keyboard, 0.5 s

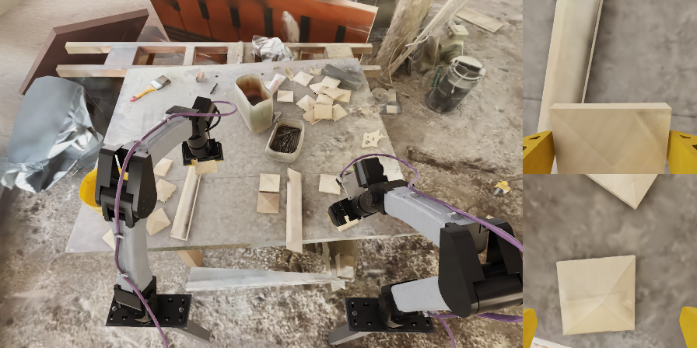R 247 788 396, -10 94 32, 92 -3 38, 91. L -199 751 561, -4 98 21, 99 1 17, 68. Camera 843, -2 83 56, 100 2 0

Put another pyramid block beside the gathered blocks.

R> a1 f7 s3 k1 L> d95 f47 s15 k2 e11 j1 x12
